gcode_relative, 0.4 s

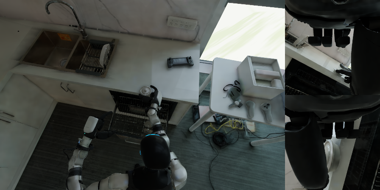R 567 -12 29, 71 57 -41, -63 78 1, 97, tips -7 -52 198, -6 -169 207, 2 -81 117, 27 -85 123, 49 -87 125. L 310 204 138, 37 -85 -37, -82 -11 -56, 105, tips -30 -38 209, -28 -161 211, -24 -74 121, -47 -80 116, -69 -87 113. Camera 65 21 996, 43 0 -90, -4 -100 -1

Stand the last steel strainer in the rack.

T1 G91 G1 X-0.2 Y0.8 Z-0.6 A-0.1 B-0.2 C-0.1 S57.0
T1 M100 (thumb) 0.1 -4.6 0.3
T1 M100 (index) -0.6 6.5 0.8
